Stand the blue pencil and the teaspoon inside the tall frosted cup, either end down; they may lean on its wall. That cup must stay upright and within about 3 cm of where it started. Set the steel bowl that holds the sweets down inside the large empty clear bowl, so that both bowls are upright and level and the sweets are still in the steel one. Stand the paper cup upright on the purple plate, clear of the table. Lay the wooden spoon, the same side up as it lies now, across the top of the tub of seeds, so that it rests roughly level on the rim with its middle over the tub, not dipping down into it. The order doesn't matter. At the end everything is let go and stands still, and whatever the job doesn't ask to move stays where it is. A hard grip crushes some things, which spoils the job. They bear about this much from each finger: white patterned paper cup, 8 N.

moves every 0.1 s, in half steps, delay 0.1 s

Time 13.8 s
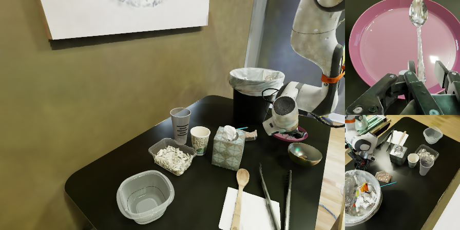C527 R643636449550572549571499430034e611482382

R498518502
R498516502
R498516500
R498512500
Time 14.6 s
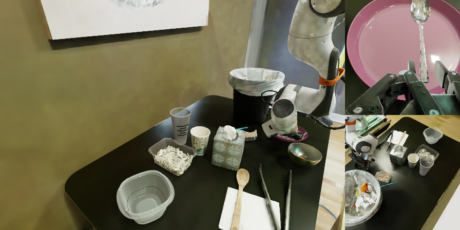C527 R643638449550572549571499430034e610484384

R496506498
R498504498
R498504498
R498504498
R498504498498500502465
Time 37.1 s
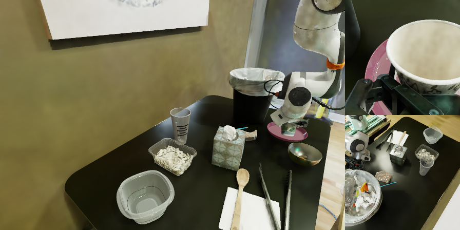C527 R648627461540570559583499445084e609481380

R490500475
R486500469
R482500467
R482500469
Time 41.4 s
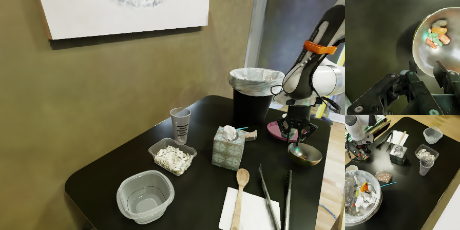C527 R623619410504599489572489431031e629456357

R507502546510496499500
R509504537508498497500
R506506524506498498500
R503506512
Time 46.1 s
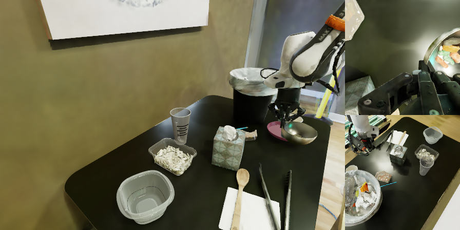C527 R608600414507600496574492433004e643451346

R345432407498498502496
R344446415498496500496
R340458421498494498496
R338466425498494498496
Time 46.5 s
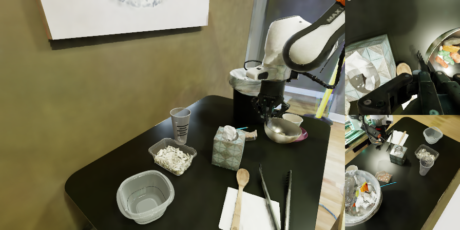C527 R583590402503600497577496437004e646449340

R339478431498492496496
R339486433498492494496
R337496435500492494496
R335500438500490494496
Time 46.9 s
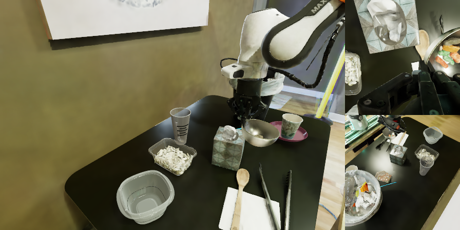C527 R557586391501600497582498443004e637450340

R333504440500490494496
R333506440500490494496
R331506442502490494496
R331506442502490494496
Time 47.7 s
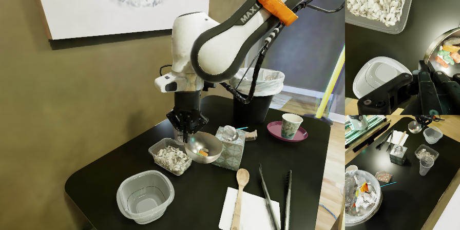C527 R507588372499600498591500458004e605462338

R326522444502492496496
R326526446504494496496
R342536451504496496496
R357542458504498494496
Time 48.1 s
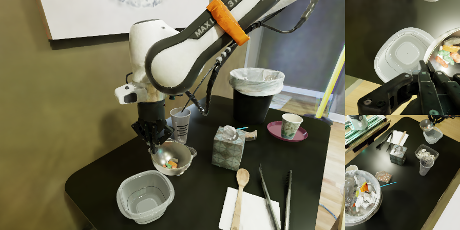C527 R482591362498600497594501465004e590475338

R394548472504500494496
R423548483504502496496
R455532493506504496496
R478512498506504496496
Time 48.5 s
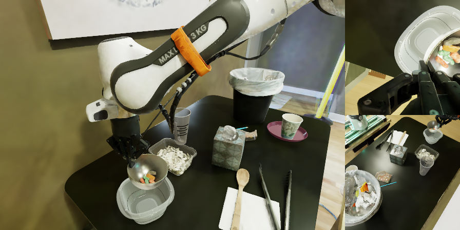C527 R466599357498600497595501468004e578489338

R490494499506506494496
R498482498504506494496
R502480498504506494496
R506484500504506494496
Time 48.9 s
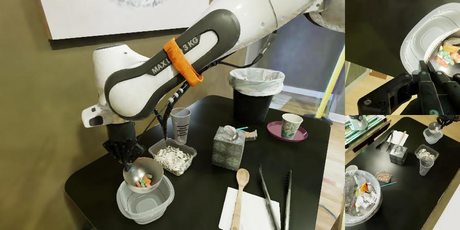C527 R464602357498600497595501468004e576493338

R506488500506504496496
R506494502506504498496
R504498502
R506500504
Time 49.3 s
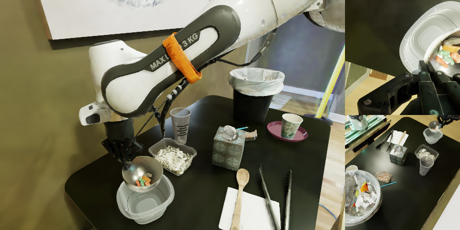C527 R464600357500600498594499466004e576493337

R504500506
R504500506
R504500504
R504500500
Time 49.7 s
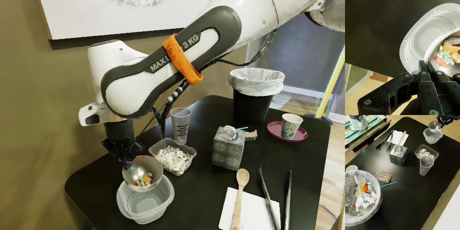C527 R464600357500600499594500466004e576493337

R504500498
R504500498
R504500498
hold
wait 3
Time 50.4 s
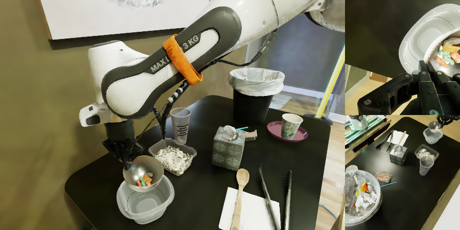C527 R464600357501600499594499466004e576493337

hold
hold
hold
hold
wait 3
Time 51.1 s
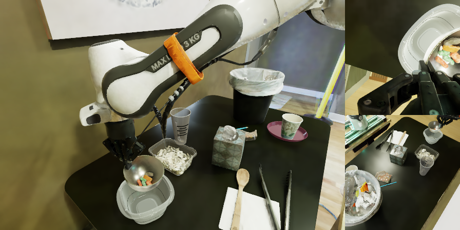C527 R465600357501600499594499466004e576493337

hold
R496520498500496500496
R494538498
R492568497500492500496
R490596495500492500496
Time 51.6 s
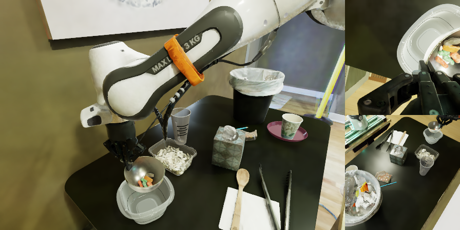C527 R465601357501600500594499466004e576494337

R490614495498492500496
R492622497498494502496
R492608499498494502496
R490592501
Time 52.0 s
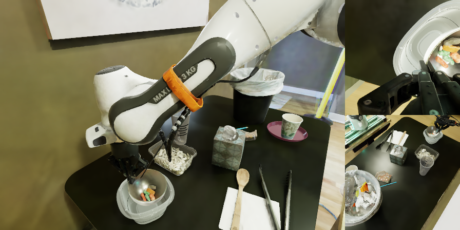C527 R466616356501600500595499468004e573499337

R490566501
R486546503
R484530503
R482522503
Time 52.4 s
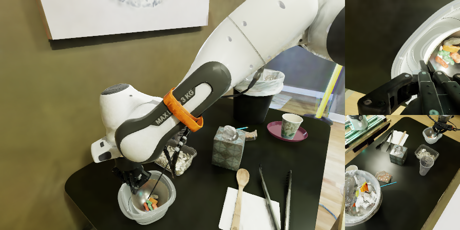C527 R467625356501600500595499468004e572504337

R482516503
R480514503
R482514503
R482514503
R482514503496498502514
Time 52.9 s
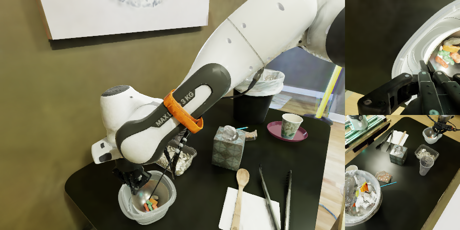C527 R467626356501600500595499469004e571504337

R482512505498498502506
R484508505498498502505
R488504503
R494500498
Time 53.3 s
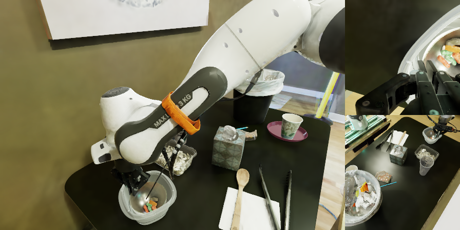C527 R465627356500600499595499469009e571507338

hold
R502498498
R504498498
R506498500
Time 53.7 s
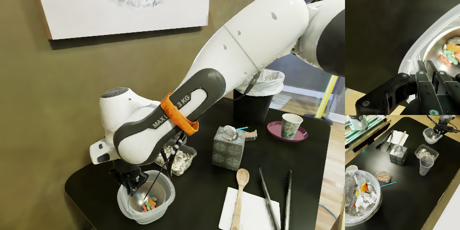C527 R464627356500600499595500470009e570508338

R506498500
R506498500
R506498500
R504498500
R504498500
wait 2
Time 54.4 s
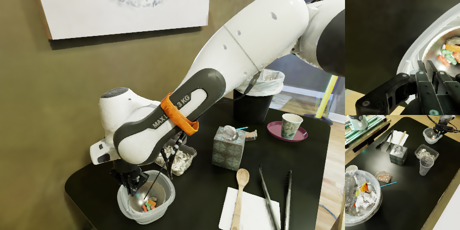C527 R465628356500600499595499470009e571508338

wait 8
R502476500
R502456500
R504418500
R510388499
R560390502500504498500
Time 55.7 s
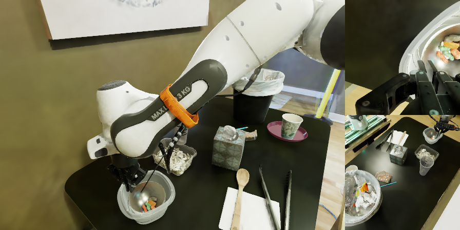C527 R464621356500600499595500470009e572504338

R613404504
R665448504500506498500
R695482506500508500500
R709514505500508502532
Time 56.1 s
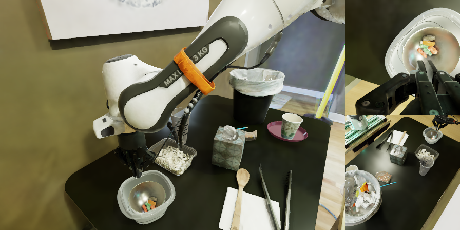C527 R474607357502600499595498469009e579489338

R719532502500508502532
R717540503500508504529
R709538501500506506520
R699536504500506506511
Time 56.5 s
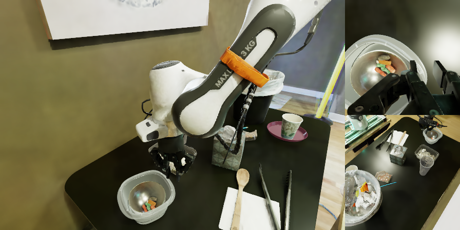C527 R503613358504600498593496465034e590474338

R693536504501506508500
R683536505501506508500
R677538505501506508500
R657538505501506508500
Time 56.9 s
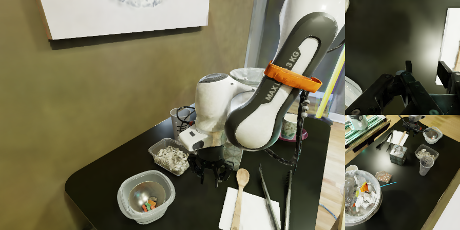C527 R531622359504600499592495462042e598467339

R637536504501506510500
R598532503501506510500
R568530501501504510500
R530516502501502510500
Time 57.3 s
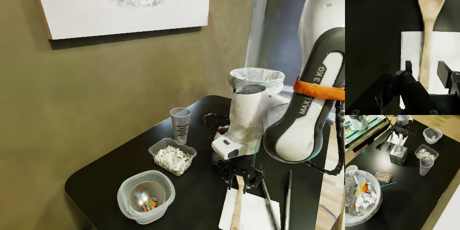C527 R553629360504600499592496460042e601465341

R506508502501502508500
R490504505501502508500
R484502505501502508500
R484502505501502508500
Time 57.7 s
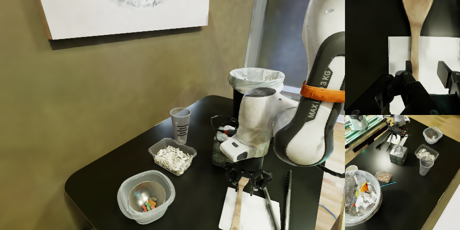C527 R557630359504600499592496460042e601465342

R484502507501502508500
R490502507500502506500
R494504504
R498502502
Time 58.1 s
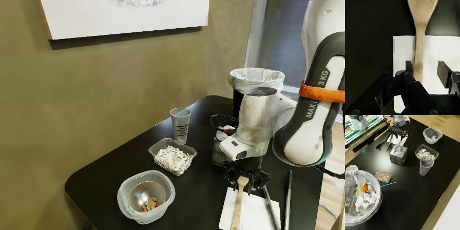C527 R555630360501600499591499459042e601465343

hold
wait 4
R500520498
R500540498500498500500
R500550498500496500500
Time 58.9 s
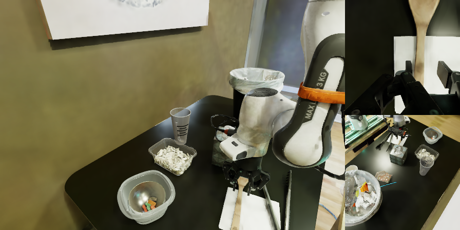C527 R555631360500600499591499459042e600466344

R498556498
R494548500
R490540503500496500500
R488530503
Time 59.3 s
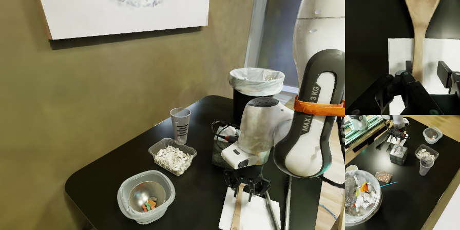C527 R557637359500600499592499460042e596470346

R488524505
R488516503
R488510503
R490506503
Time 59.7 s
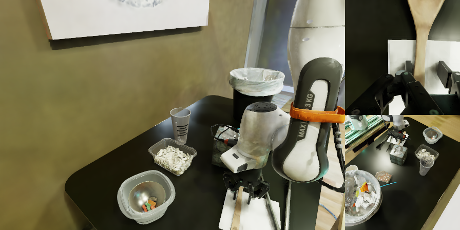C527 R557640359500600499592499461042e593473346

R490504503
R490504503
R490504503
R492504503500498498460
R496504502500498498460
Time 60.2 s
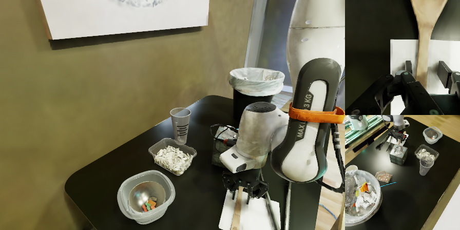C527 R556640359500600499592500461040e593473347

R498504502500500498461
R500504502500500498471
R504498498500500498481
R508494493500500498484
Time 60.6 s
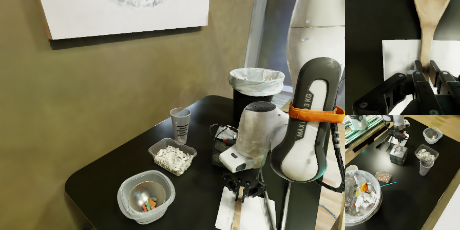C527 R555640359499600499592500461016e593473346

R509488489500500498484
R513482485500500498484
R517474479
R520468474
R516450469
R512432467
R489408463504506496490
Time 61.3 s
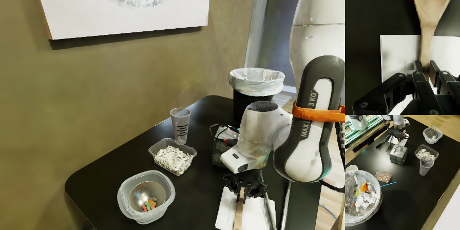C527 R555638357499600499593501463016e594471344

R471388458510512493490
R435376467515522489490
R404372471519528487490
R386372502515532479490
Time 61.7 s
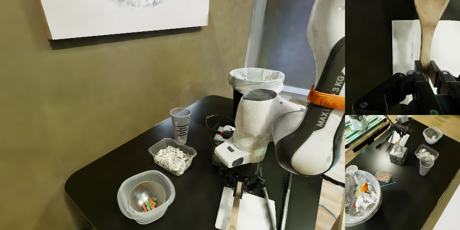C527 R548626353502600504592500460016e601464334

R384376538510534473490
R389382578504534468490
R395388602500534466490
R394404614492536471490
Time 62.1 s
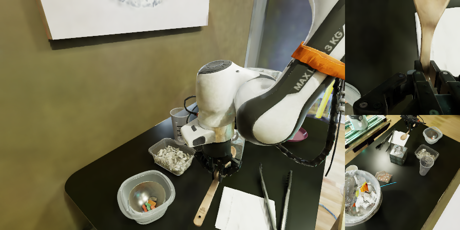C527 R531608357514599506585491448016e604462330

R388424616486538479490
R384460621480538495490
R382488623477538512490
R393520628487538521490
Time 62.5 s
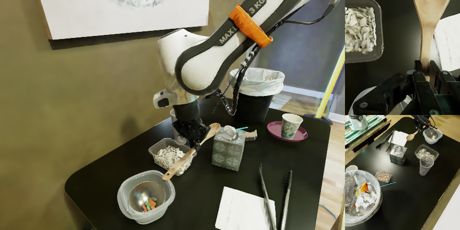C527 R515595376519598496573483434016e597468336

R405540633498536524490
R417564622508532524490
R424584610516530521490
R441596574513522515490
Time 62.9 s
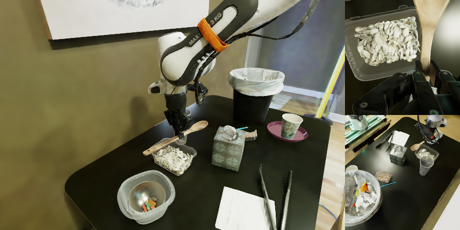C527 R504601399506600494561491422016e589477345

R455602543511518509490
R465586517506512506490
R472568502502510504490
R475544494500508504490
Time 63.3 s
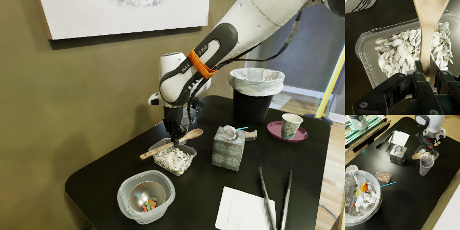C527 R500616407501600499557498418016e582487349

R479530493498508504490
R481518493498508502490
R485514493498508502490
R485510493500506502490
